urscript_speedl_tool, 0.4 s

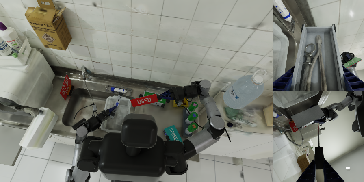R 174 976 474, -97 22 -13, 4 -39 -92, 16. L -139 1115 447, 72 7 69, 19 -98 -10, 80. Camera 1239, 1 88 47, 100 -1 0

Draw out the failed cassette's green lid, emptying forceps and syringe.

speedl(in_tool([-0.024, 0.013, -0.014, 0.03, -0.01, 1.55]), a=5) # right
rq_move(254) # right
speedl(in_tool([0.000, 0.001, -0.001, 0.00, 0.00, -1.89]), a=5) # left
rq_move(107) # left
